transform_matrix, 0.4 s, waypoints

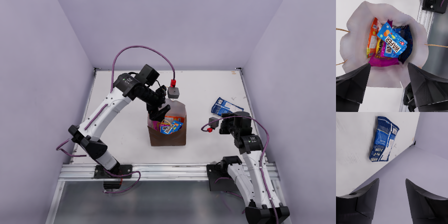R 229 -332 199, 76 0 -65, 65 -1 76, 55. L 213 39 302, -1 -62 -78, -98 -14 12, 79. Camera -163 14 969, 49 -1 -87, -1 -100 1
right matrix: 0.005 0.651 0.759 0.229 1.000 -0.007 -0.001 -0.332 0.004 0.759 -0.651 0.199; gripper: 0.055
left matrix: 0.184 -0.983 -0.007 0.213 -0.771 -0.140 -0.622 0.039 0.610 0.120 -0.783 0.302; gripper: 0.079

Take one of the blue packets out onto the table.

right matrix: 0.005 0.653 0.757 0.229 1.000 -0.007 -0.001 -0.332 0.004 0.757 -0.653 0.199; gripper: 0.056
left matrix: 0.671 -0.695 0.257 0.218 -0.506 -0.683 -0.527 -0.011 0.542 0.224 -0.810 0.216
